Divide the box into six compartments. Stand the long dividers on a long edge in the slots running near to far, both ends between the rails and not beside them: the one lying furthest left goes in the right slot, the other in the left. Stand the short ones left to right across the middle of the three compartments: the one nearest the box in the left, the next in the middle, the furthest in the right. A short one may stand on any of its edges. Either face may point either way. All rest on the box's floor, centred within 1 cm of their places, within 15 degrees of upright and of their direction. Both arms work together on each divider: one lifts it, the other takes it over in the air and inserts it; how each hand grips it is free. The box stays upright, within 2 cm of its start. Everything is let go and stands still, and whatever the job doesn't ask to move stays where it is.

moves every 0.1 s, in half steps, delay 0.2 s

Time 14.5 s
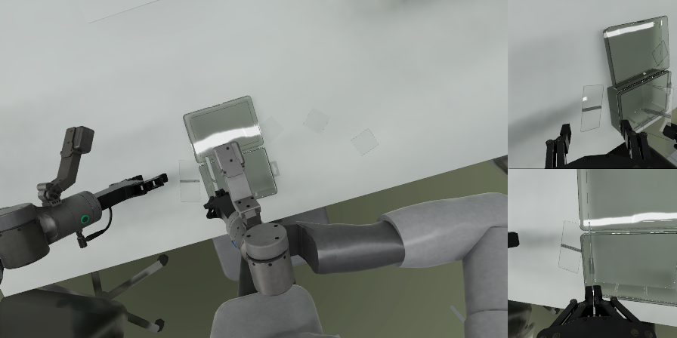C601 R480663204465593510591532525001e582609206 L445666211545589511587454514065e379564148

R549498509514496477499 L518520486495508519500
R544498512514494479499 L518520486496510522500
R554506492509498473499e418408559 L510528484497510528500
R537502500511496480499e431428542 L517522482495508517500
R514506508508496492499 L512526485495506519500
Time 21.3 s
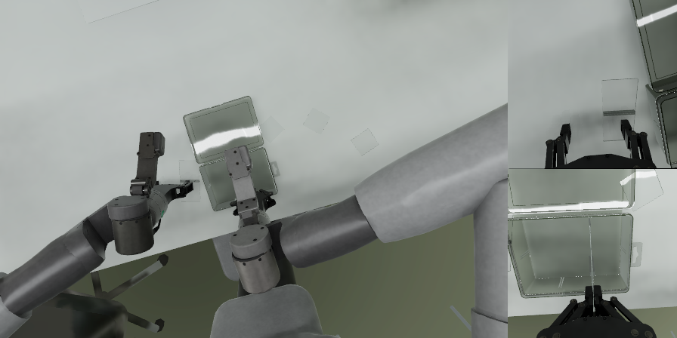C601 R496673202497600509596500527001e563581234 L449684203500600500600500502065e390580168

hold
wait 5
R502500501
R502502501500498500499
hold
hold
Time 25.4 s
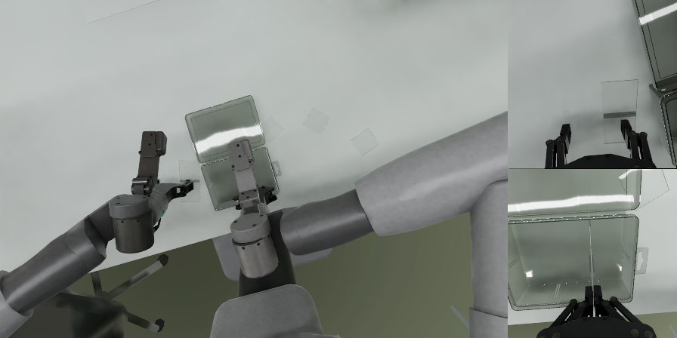C601 R498680202499600506596499526001e565586231 L449685203500600500600500499065e390580169

R497510497 L500510500
R498508501499500502514 L501510498
R496504501499500502512 L500510500e501514490
R494500498499500502509 L498512499e501516490
R494500498 L498510499
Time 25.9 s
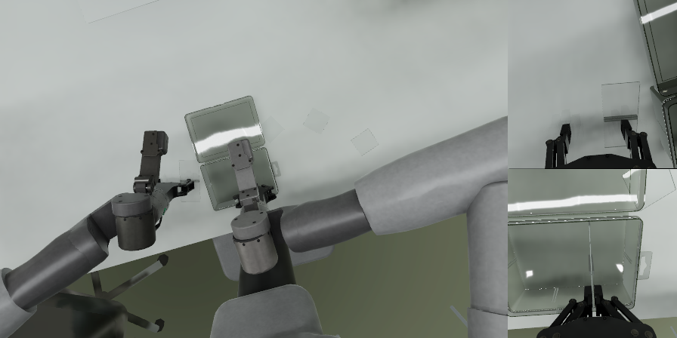C601 R497682202499600506596500527007e566589230 L449687203500600500600500499065e391581169

R492500498 L500508500
R492500498 L501506502
R494500498 L501506502
R496500499 L499506502
Re505508495 L498506499
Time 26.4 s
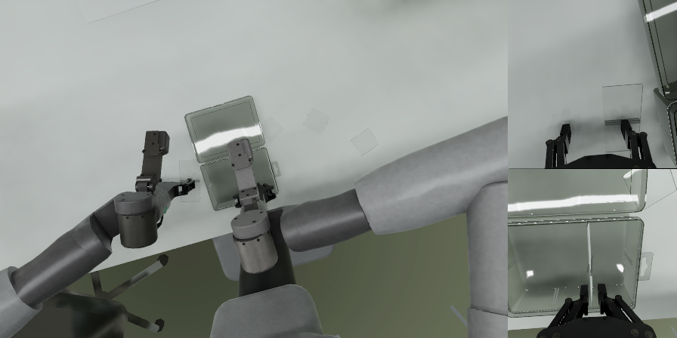C601 R497682202499600506596500527012e566589230 L449689203500600500600500499065e391583168

Re505508495 L498504499
L498504499
R505500503 L498504499
R505500503 L498504499
L498504499
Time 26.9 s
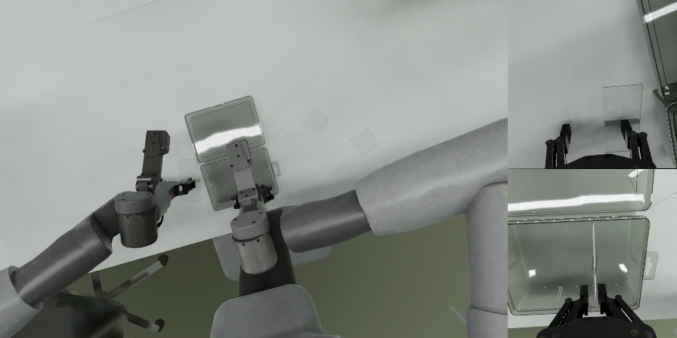C601 R496682201497600505596501527012e567590229 L450690203500600500600500499065e392584168

L498504499
L498504499
L498504499
L498504499
L498504499
L498504499
L498504499
hold
L498502499
L492502500
L485502502
L476502504
L469502506
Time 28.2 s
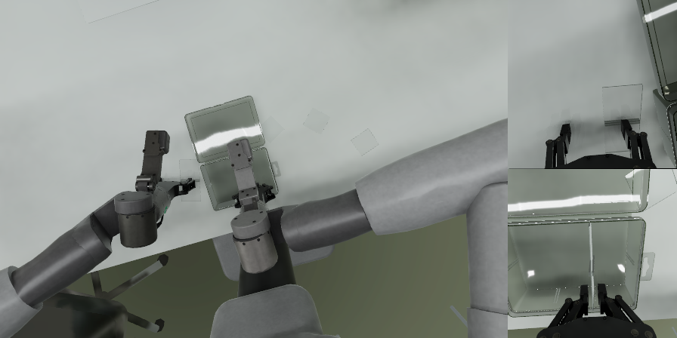C601 R497682202498600506596500527012e567590229 L449690203501600500600499499065e391583168

L471500507
L476500504
L487494503e493504486
L494488500e495504486
L514482502
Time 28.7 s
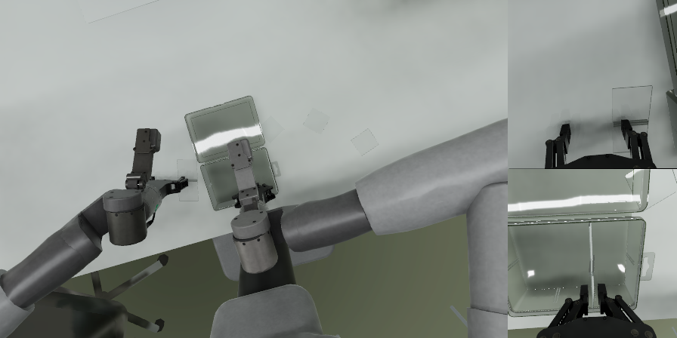C601 R497682202498600505596501527012e567590229 L445689204500600500600500499066e390582167

L529478501
L532484504
L523492506
L515498504
L516498502
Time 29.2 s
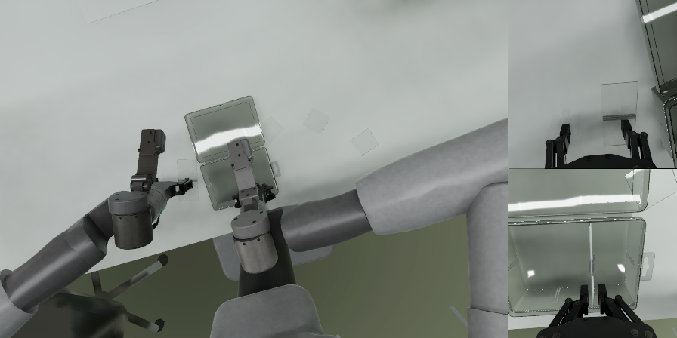C601 R497682202498600505596501527012e567590229 L449686204500600500600500499066e391583167

L514498502
L512498503
L506500502
hold
hold
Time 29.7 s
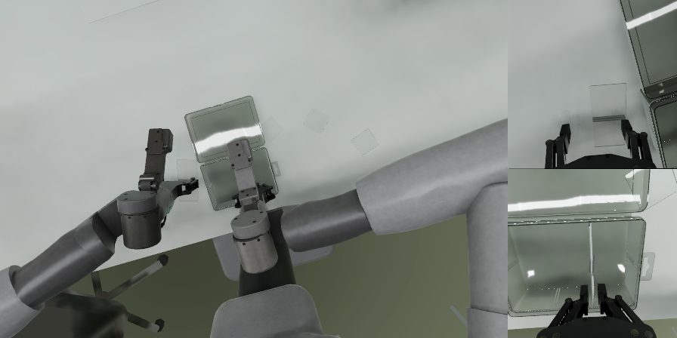C601 R497682202498600505596501527012e567590229 L452686204500600500600500499066e392584169

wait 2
L489504501
L482506499
L479508494
L481508493
L485508494
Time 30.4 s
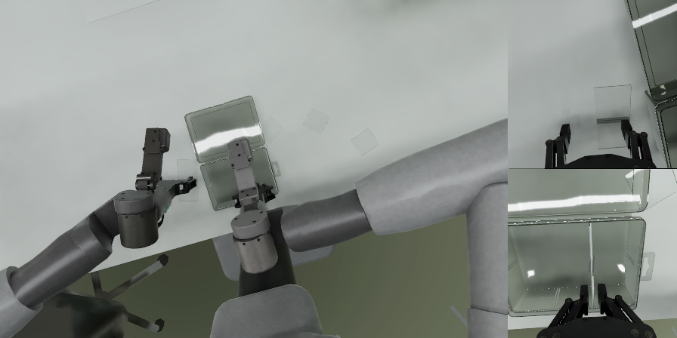C601 R497682202498600505596501527012e567590229 L450687205500600501600500499066e392584168

L493510496
L499514496
L501514496
L501510496
L501508498
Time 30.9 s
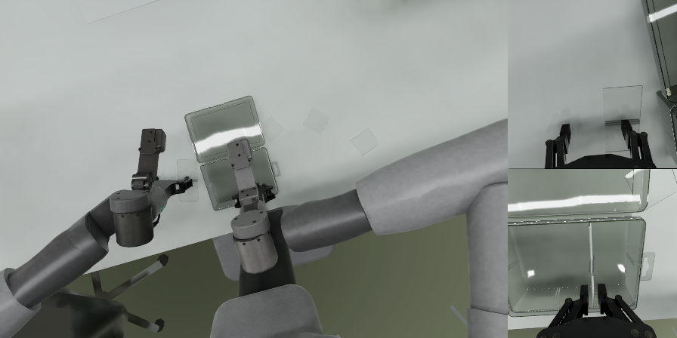C601 R497682202498600505596501527012e567590229 L448689204500600501600500499066e391584167

L501506498
L499504496
L499504496
L499504496
L499504496
L499504496
L499504496
L499504496
L499504496
L499504496
L499504496
L499504496
L499504496
L499502496
L499500496
L492500498
L486502498
L481500501
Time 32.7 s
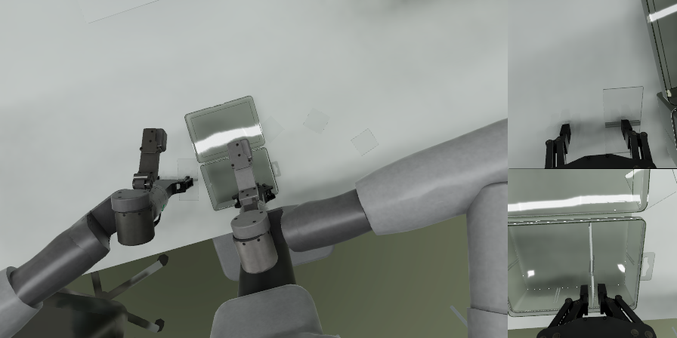C601 R497682202498600506596500527012e567590229 L448690204500600501600500499066e391584167

L481500501
L487494501
L496488499
L515482500
L529478499
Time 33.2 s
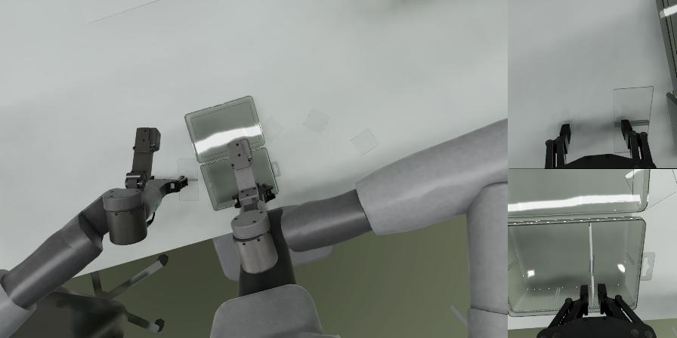C601 R497682202498600506596500527012e567590229 L445689205500600500600500499066e390584166

L531484502e507510506
L522494502e506512502
L519500499
L517500498
L516500500
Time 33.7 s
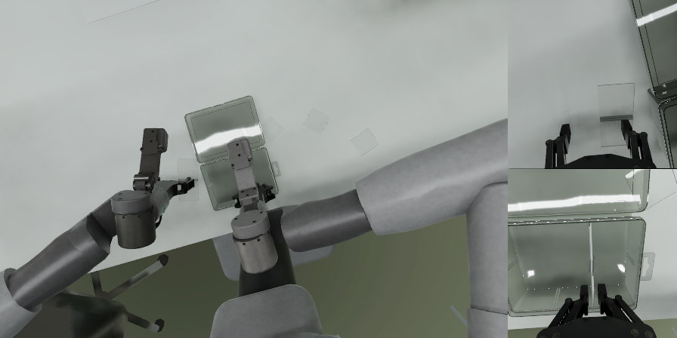C601 R497682202498600506596500527012e567590229 L450686205500600500600500499066e391585167

L515500500
L508500500
hold
hold
hold
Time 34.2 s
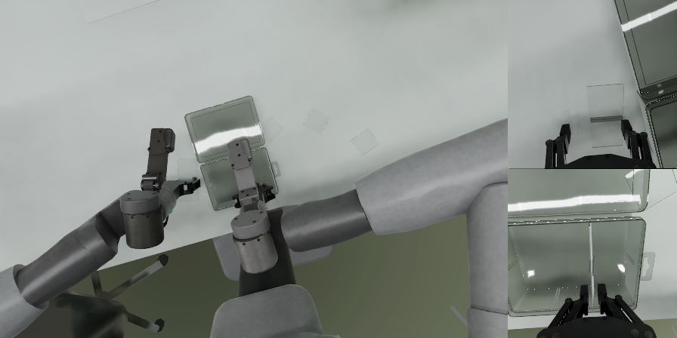C601 R497682202498600506596500527012e567590229 L453686205500600500600500499066e392586168

L488502497
L478506496
L474508495
L479508494
L485506494
L493510496
L497514495
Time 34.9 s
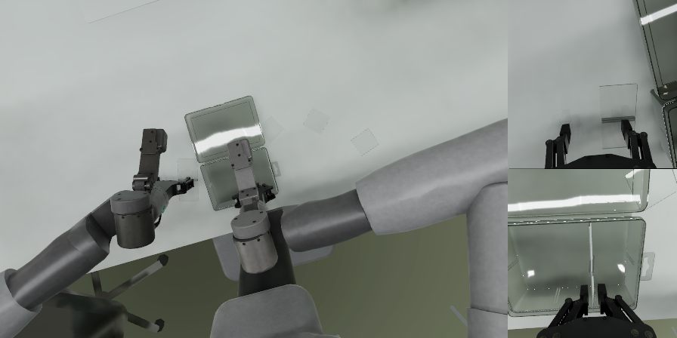C601 R497682202498600506596500527012e567590229 L449687204500600501600500499066e391585166

L499516496
L501512496
L501508498
L501506498
L499506496
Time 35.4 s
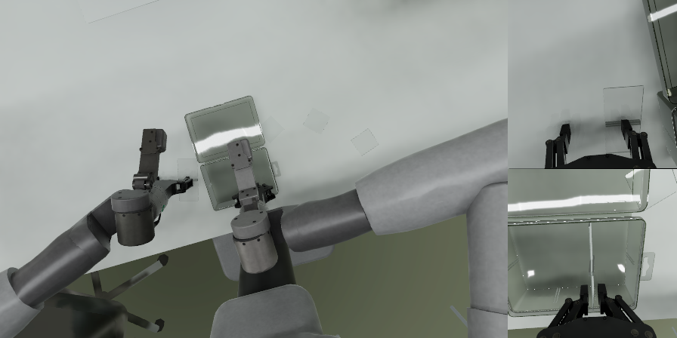C601 R497682202498600506596500527012e567590229 L448689204500600500600500499066e391586166

L499504496
L499504496
L499504496
L499504496
L499504496
L499504496
L499504496
L499504496
L499504496
L499504496
L499504496
L499502496
L499502496
L493502496
L485502496
L481500495
L480500497
L488494497
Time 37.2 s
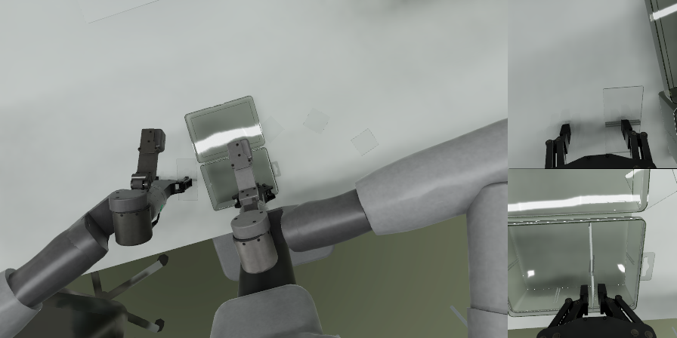C601 R497682202498600506596500527012e567590229 L447690204501600501600499499066e391585165

L494488498
L515482498
L529478499
L531484502
L522494504
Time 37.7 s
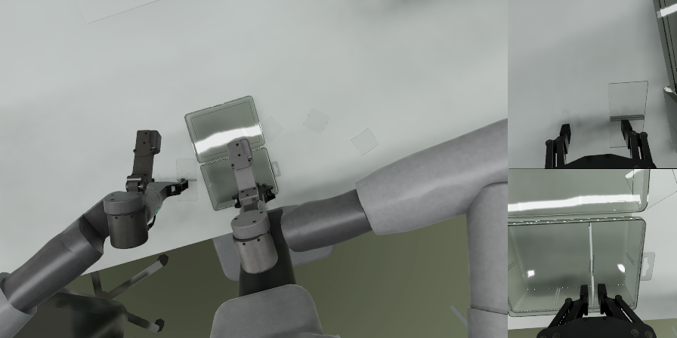C601 R497682202498600506596500527012e567590229 L447687203500600500600500499066e390584165

L516498502
L516500500
L515500500
L515500500
L508500500
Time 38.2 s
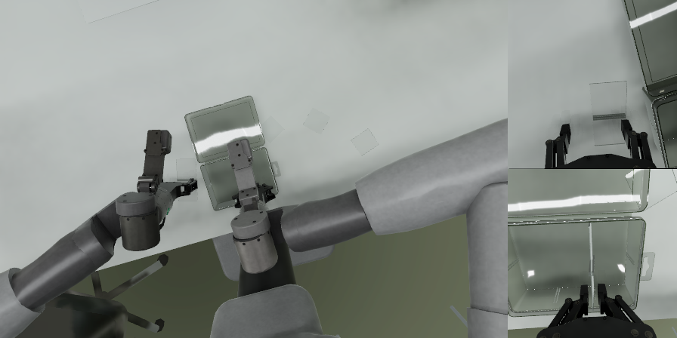C601 R497682202498600506596500527012e567590229 L452686204500600500600500499066e392585167

hold
hold
hold
L485502500
L473506499
L469506500
